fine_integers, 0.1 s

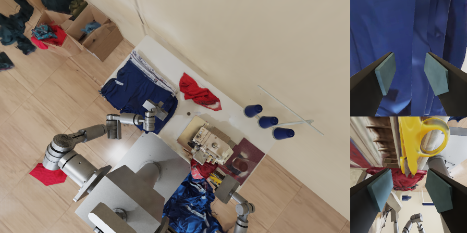R 324 -353 44, -2 59 -81, -100 -6 -1, 49. L 454 233 64, 26 10 -96, 5 -99 -9, 43. Camera 369 26 1308, 9 7 -99, 63 -78 0
32439,-35330,4365,-19196,18053,6122,4925,45398,23263,6404,-30149,-491,-4042,4315

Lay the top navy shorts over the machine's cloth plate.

32441,-35173,4070,-19211,18055,6115,4823,45401,23247,6424,-30147,-520,-4041,4364
